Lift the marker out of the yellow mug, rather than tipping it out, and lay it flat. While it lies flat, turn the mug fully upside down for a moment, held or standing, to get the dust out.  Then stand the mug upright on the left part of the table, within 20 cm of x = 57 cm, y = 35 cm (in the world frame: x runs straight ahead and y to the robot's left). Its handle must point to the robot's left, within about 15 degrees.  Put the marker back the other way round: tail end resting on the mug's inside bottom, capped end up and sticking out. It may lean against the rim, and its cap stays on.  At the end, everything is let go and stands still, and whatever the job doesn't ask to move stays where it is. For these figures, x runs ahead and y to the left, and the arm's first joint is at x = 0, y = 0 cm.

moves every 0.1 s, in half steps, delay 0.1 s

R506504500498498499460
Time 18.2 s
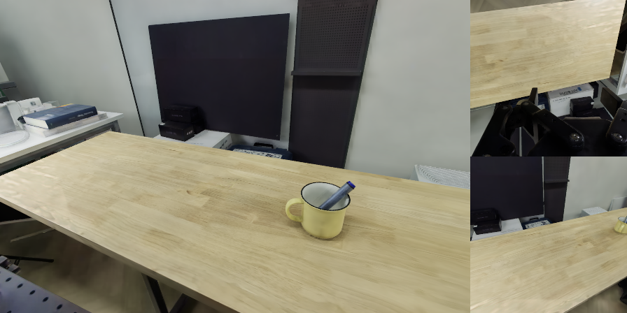C527 R402468376494596528416480551088e401404237

R511508496498496499460
R543528490494482495460
R573546484491470489464
R616574474485452484473
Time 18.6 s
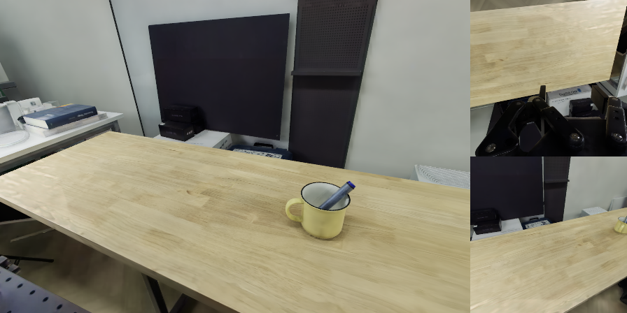C527 R405471375494596526413482546058e402403238

R642594465482442481482
R659606461477434480491
R663610459477430480500
R663610462479428479500
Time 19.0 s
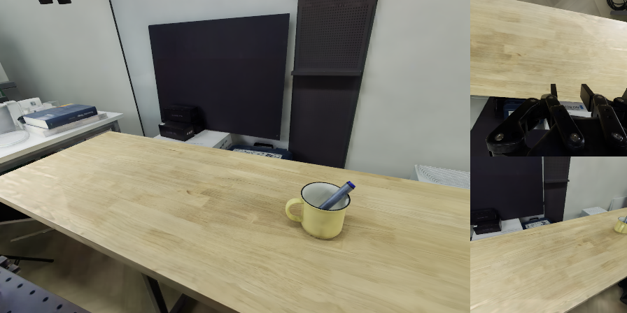C527 R427485370497599514402494519039e407402243

R663608465480428477500
R664608467480426477500
R664608467480426477500
R665608469480426477500
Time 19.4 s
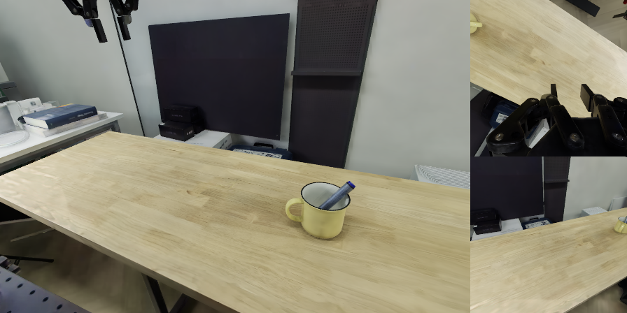C527 R452501364505600503402505483039e412400253

R665608469480426477500
R665608469480426477500
R665608469479426479500
R666610467479426479500
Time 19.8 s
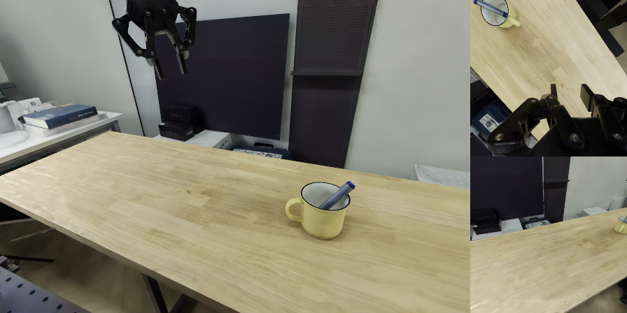C527 R477517358517599496416512448039e419400265

R666610467477426477500
R668610469477426477500
R668608471479428479500
R670606475479428479500
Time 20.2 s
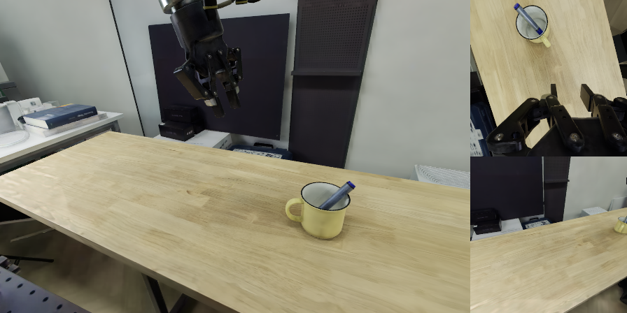C527 R501534351530595494442513419039e428403278

R676606478479428479500
R676608481477428477500
R676610481477428477500
R658600486480434480500
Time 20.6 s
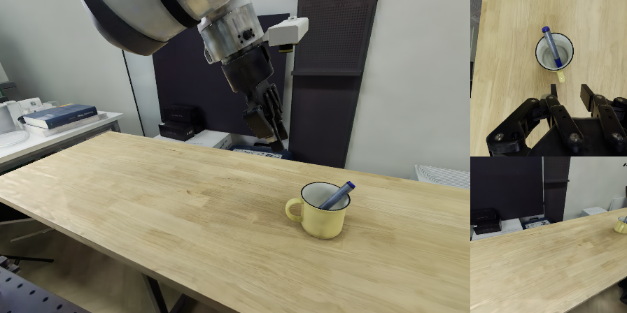C527 R525549345542591497475508403039e441410291

R641590490483442483500
R603562500488458487500
R571540506492472491500
R541518514495482493500
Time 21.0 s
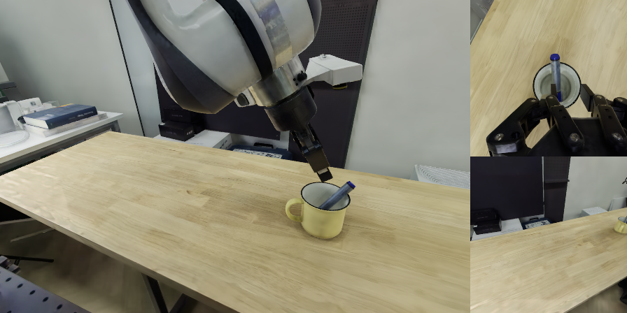C527 R541561342548588500498501400039e451420301

R524502515498488496500
R515494513500492497500
R511492509501494498500
R508494507
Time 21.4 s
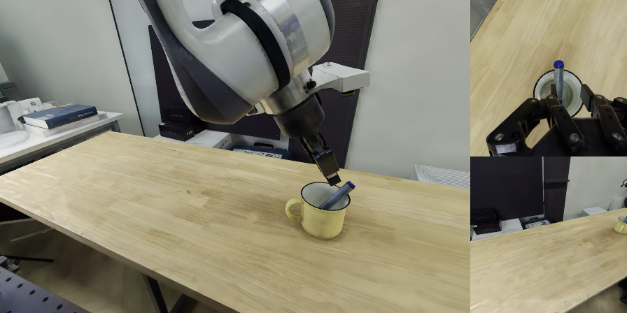C527 R543562343549587500501500400039e453423303

R506494505
R505496504
R504498501
hold
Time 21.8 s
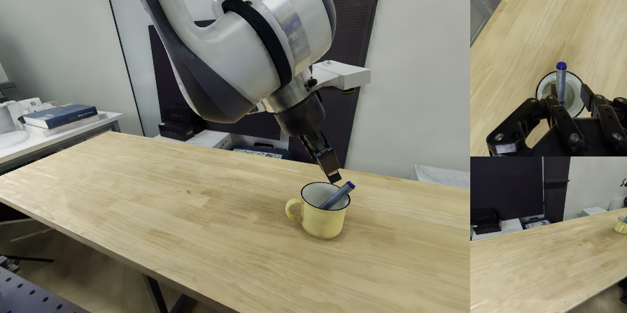C527 R544561344549587502503500400039e453423303

hold
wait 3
R506504500
R510508501
R526524504
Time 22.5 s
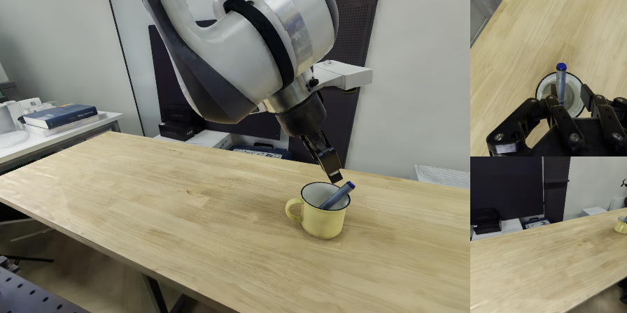C527 R544561344550587502503500400039e454424304

R540538509
R549550511501500498500
R551558515
R539552516
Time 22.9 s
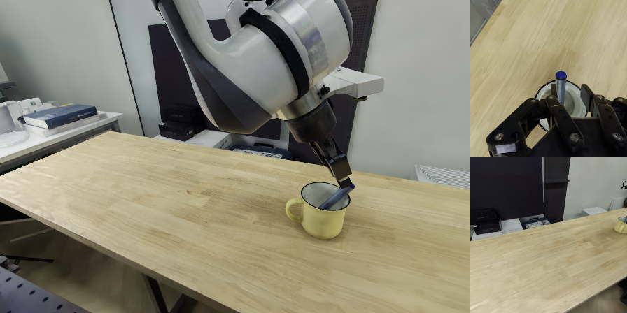C527 R550566343550587502504500400039e457428306

R531542513
R519528514
R509516514
R505508512503506500500
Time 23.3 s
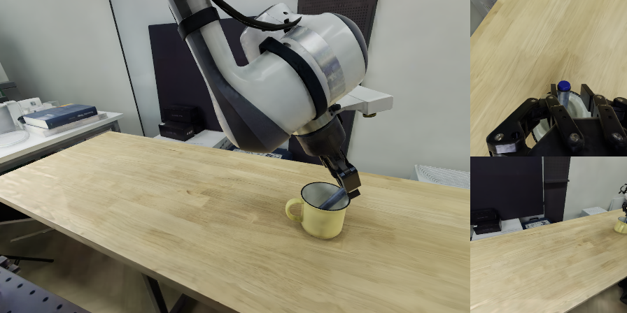C527 R554571344550586502506499400039e460434309

R501504511504506501500
R498502509504506501500
R496502507504506501500
R496502507504506501460
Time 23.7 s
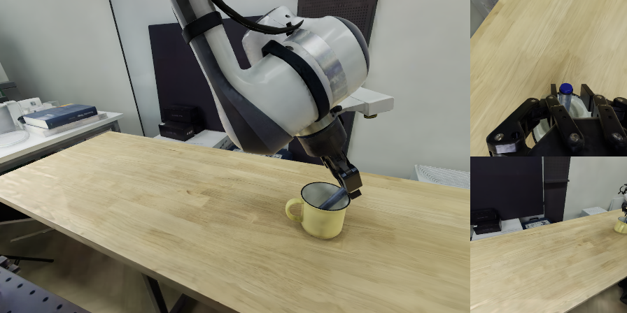C527 R555572344551586502506499400039e461435309

R496502507503506503460
R496502505502504501463
R499502502500502500472
R501500496498502499481
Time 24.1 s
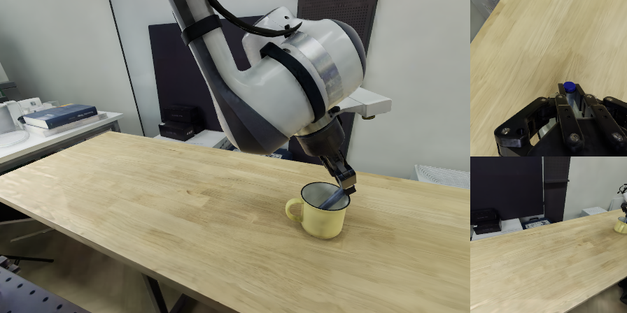C527 R554572346550587503504501400019e461435309

R501500496498502499481
R501500496498502499481
R501500496
R501500496
R501500496
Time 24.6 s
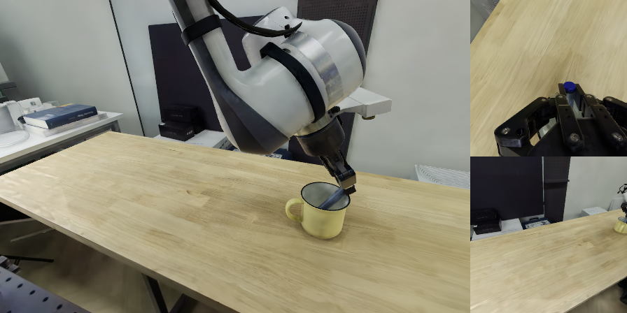C527 R554572346550587503503502400019e461435309

R501500496
R503490497
R503482497
R510440498
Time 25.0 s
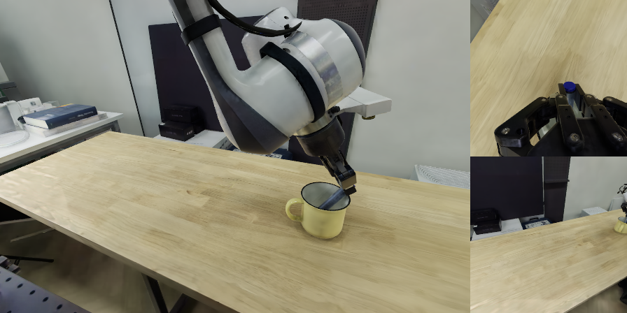C527 R554572345550586502503501400019e461434308

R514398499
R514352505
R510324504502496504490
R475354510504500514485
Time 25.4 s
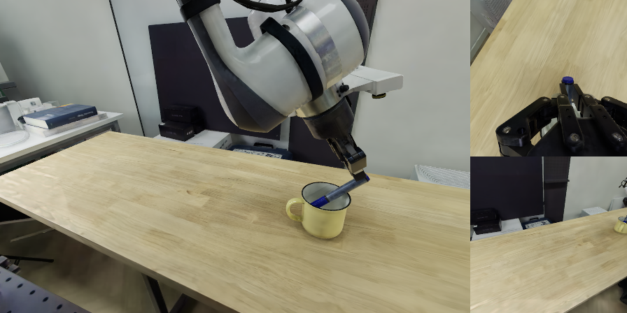C527 R560558347552585500500500400006e460428302

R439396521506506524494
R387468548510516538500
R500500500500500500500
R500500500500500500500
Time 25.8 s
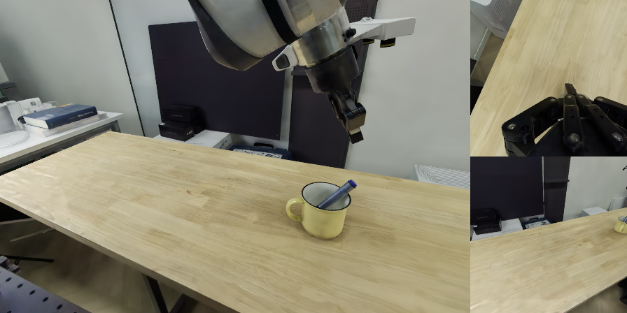C527 R553547352543590500493503400000e457420293

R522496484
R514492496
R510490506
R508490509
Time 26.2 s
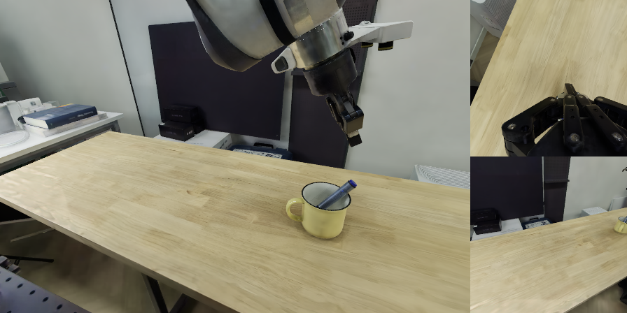C527 R555548349544590498492502400000e457420294

R506492508
R502496507503496497540
R496502505503494497540
R476526495502492494537
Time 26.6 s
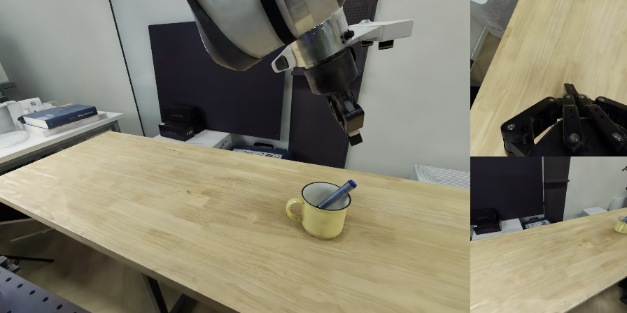C527 R555547350545589499493502400011e457420294

R457550486501490490528
R436570479501488490520
R422578477501488490511
R435558483501490493500
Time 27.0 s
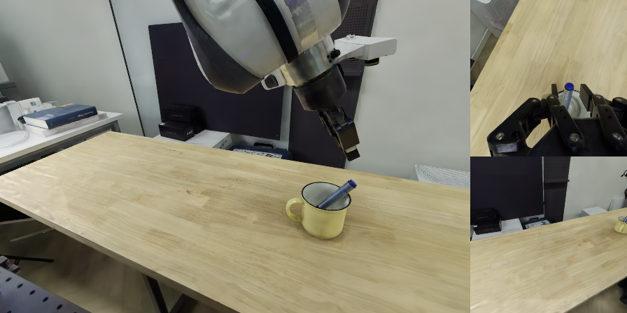C527 R550556347550586501499502400040e456422298

R451538489501494496500
R473514495
R486502498
R490496499
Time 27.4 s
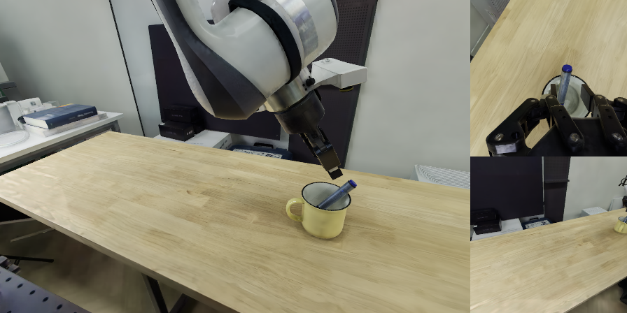C527 R545561346552585502501502400040e453424304

R491496498
R490496499
R490498499
R490498499
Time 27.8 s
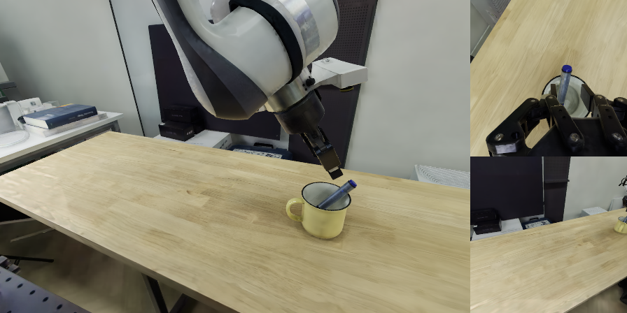C527 R545561346552585502501502400040e453424304

R491498498
R493498499
R496498499
R497496497
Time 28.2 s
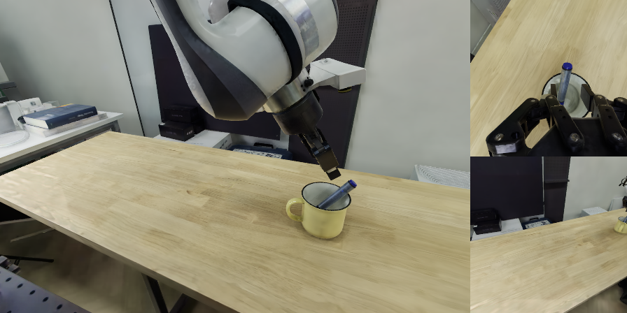C527 R544561346552585503501502400040e453424304

R498496499
R498496499
R500496500
R500496500
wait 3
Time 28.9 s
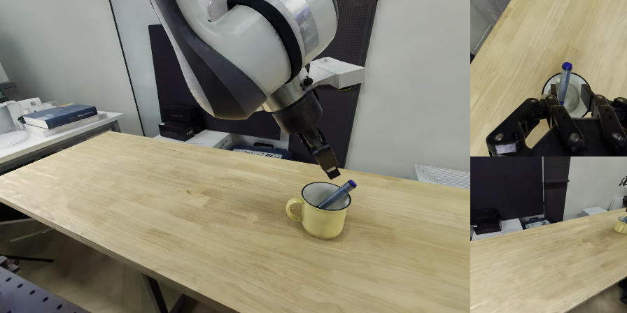C527 R544560346552585503501503400040e453423304

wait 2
R504504498
R510508498498502499500
R530526497497508500500
R548542497496514499500
R564558497496518499500
R570570502496516499500
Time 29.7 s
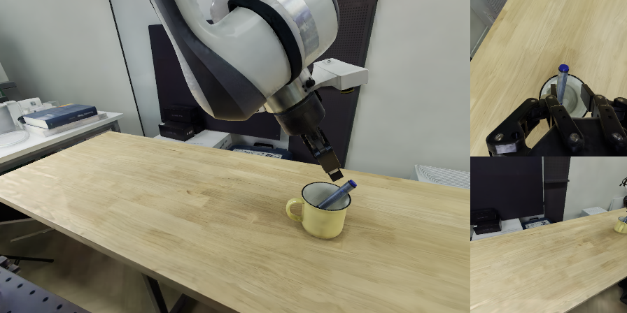C527 R547562344552585500496502400040e454425305

R560566507496510499500
R550560509496504499500
R538544512
R529532512
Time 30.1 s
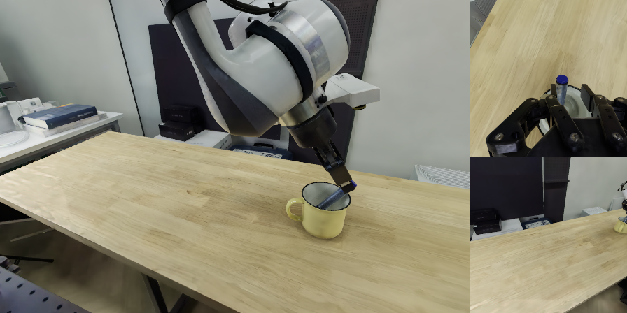C527 R552569344553585496492500400040e458430308

R524524513
R519520511
R518520510
R516520509
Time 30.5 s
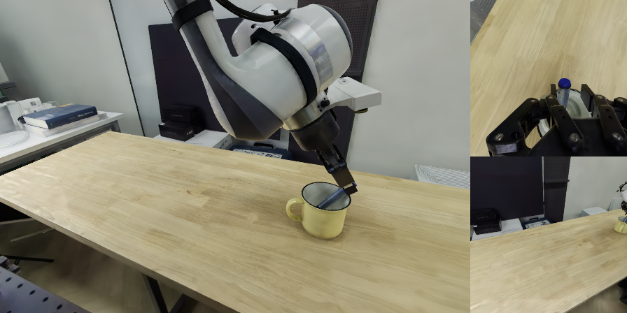C527 R553569344553585496492501400040e459432309

R513518506499502502460
R510514504499500502460
R506508502499500502463
R502500501500498500472
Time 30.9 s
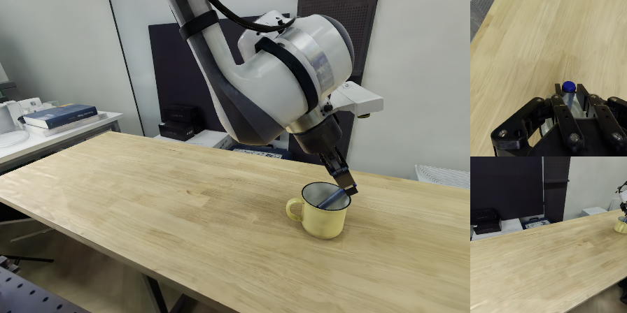C527 R555572345553585496491500400019e460434309

R500496500500500500481
R498496499500500500481
R498496499500500500481
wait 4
R498488499
R501478498
R507436498
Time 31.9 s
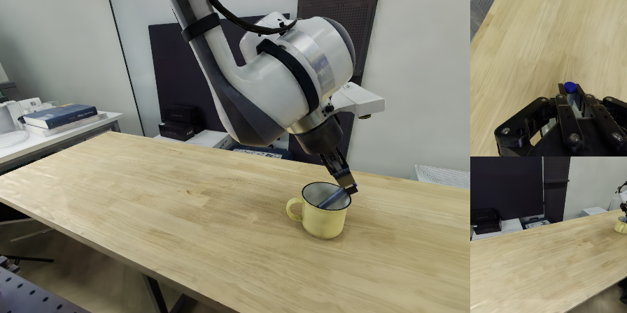C527 R555572345553585496491500400019e461433308

R511396496
R511358496
R504336493
R469370502504506514490
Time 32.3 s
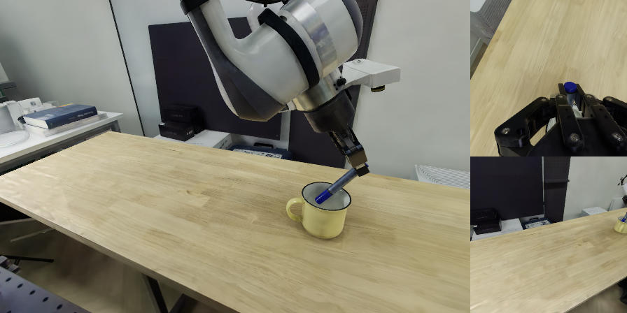C527 R561555347554584496491501400019e459427302

R436414516506510524490
R387484545510516538490
R354536567515522547490
R333568585518528555490
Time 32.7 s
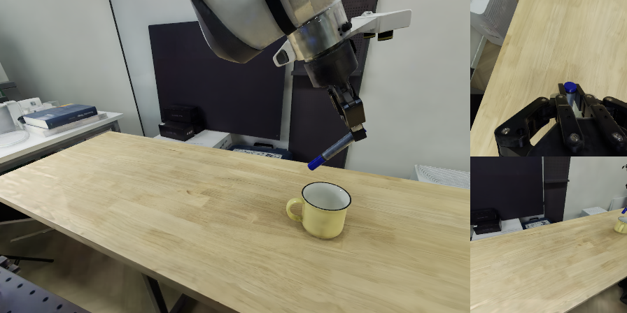C527 R551546354541591496483504402019e456419295

R329580593520530560490
R337584596520532560490
R345586596520534560490
R354586601520534560490
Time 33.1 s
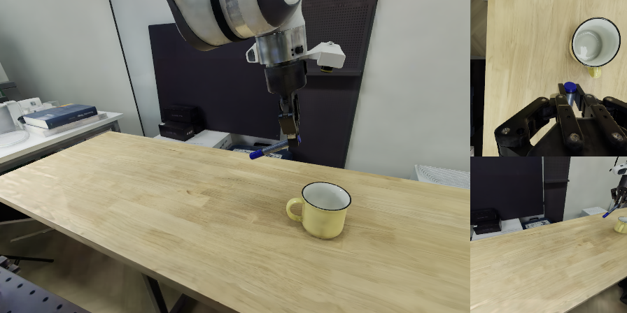C527 R523557369510599503466506406019e457421296

R358586605520534560490
R378582598518532553490
R394578588515528547490
R429584563511522533490
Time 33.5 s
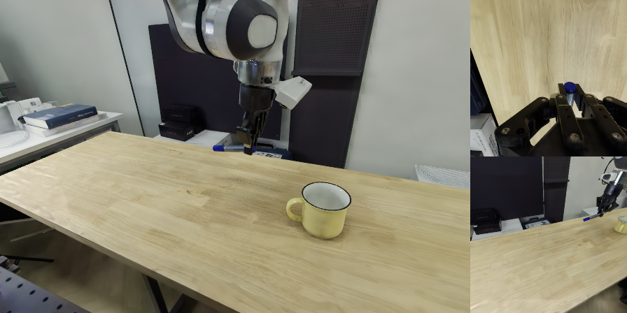C527 R501567383483598513450503413019e463428299

R459588541507516522490
R485602524504512511490
R501612517503508505490
R508604512502506501490
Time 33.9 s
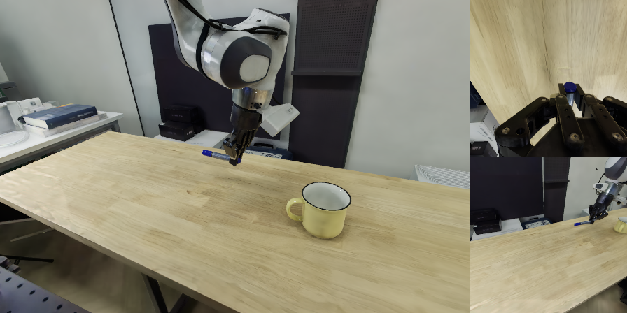C527 R494579387474595516446500416019e469437302

R511594509
R513570506
R514552505
R516540503
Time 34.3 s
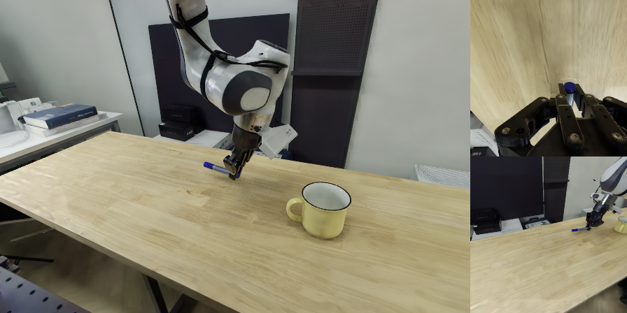C527 R493589388472594518444499417018e473444304

R514534502500500494490
R514530499498500493490
R513528498498500493490
R513524498497500495490
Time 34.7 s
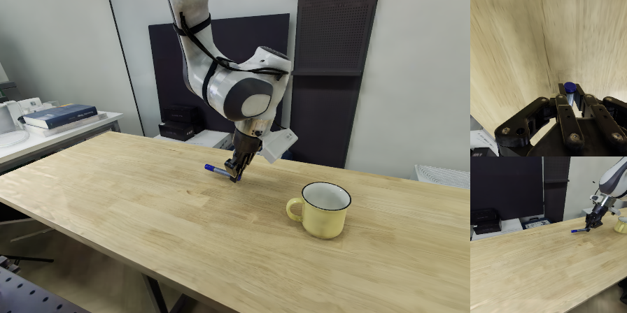C527 R494591389472594518444500417018e474447305

R513522498497500495490
R511520496497500495490
R510520495497500495490
R508518497497498495490
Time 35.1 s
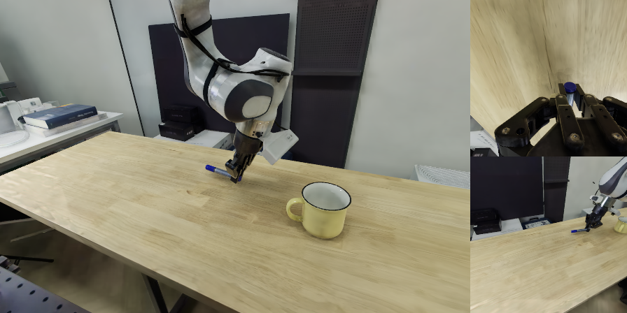C527 R495592389472594518444500417018e474447305

R506514500
R503508503
hold
hold
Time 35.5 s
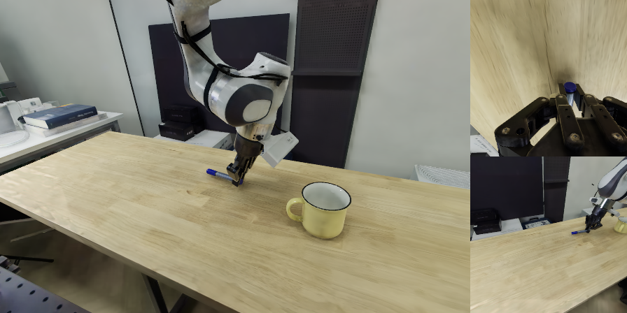C527 R495594389474595517445500416018e474448306

hold
hold
hold
hold
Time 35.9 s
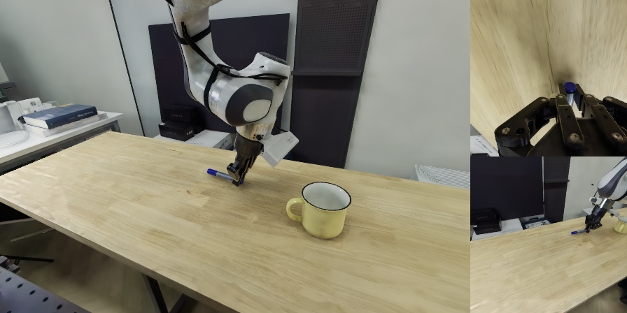C527 R496594389474595517445500417018e473449306

hold
hold
hold
hold
R500498497500500500514
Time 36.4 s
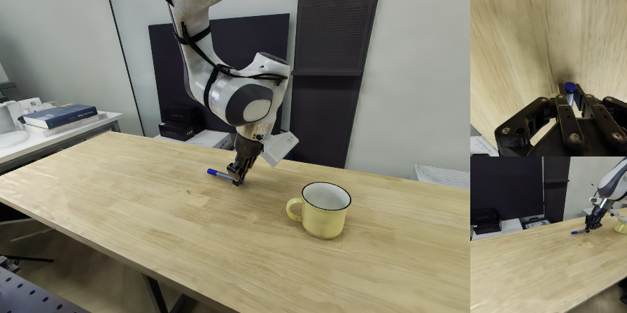C527 R496594389474595517444500417018e473449306

R500498497500500500514
R500498497500500500514
R500498497500500500507
hold
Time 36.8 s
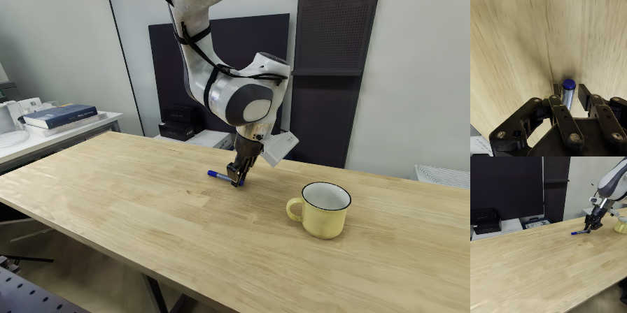C527 R496594389474595517444500417033e473449306

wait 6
R497488497500500500509
R497478497500500500509
R504446493498498499508
R511416488497498497500
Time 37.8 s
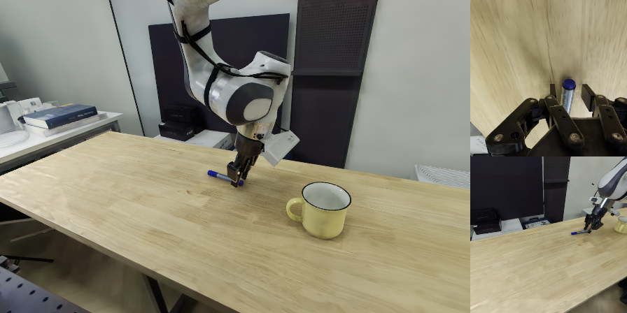C527 R497592389475595517444501417042e473446305

R544400462488490492500
R574396437481482489500
R614404408472474481500
R644414392467470477500
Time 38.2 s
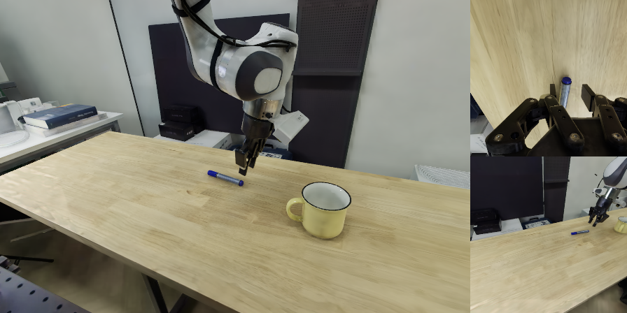C527 R507578382481598509450499413042e470439302

R661422388465466473500
R667428393465462473500
R650444410467464477500
R631456426470466479500
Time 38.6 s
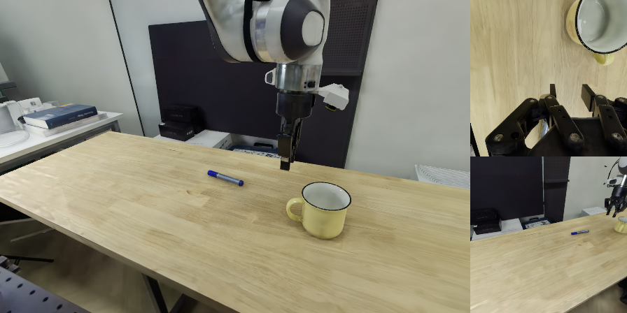C527 R533567363497599490463490408042e468434299

R588474457476474487500
R552488479484480494500
R524498500490486499500
R509506508493490502500
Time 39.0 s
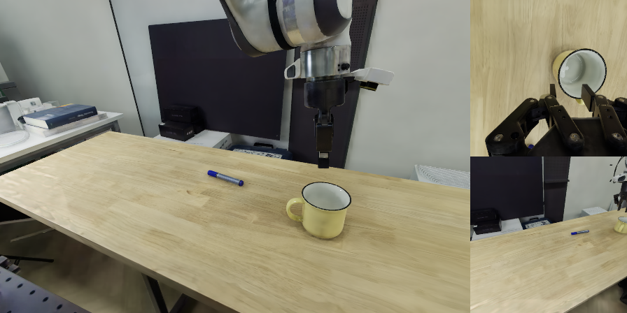C527 R544562356505598482469484406042e468433299

R504508511496492502500
R504510511497492503500
R504510511497494503500
R504510511497494503500
